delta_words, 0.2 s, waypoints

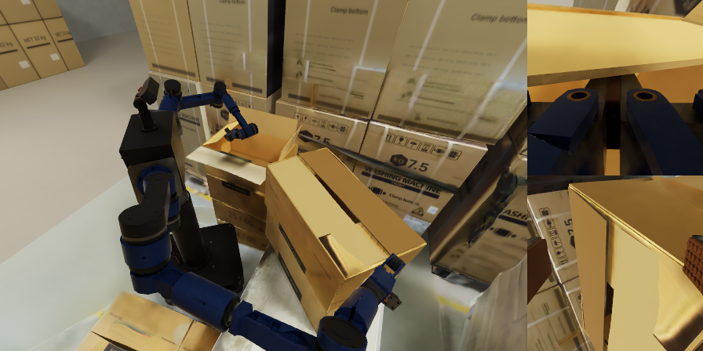R 293 566 285, 58 58 57, -52 80 -30, 74. L -247 874 1408, -38 50 78, 72 -36 59, 0. Camera 1150, 0 66 75, 100 0 0

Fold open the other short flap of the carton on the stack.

R right 2 down 2 away 5 tipaway 0 open 1 L left 17 up 35 away 9 tipaway 1 cw 2 tipleft 1
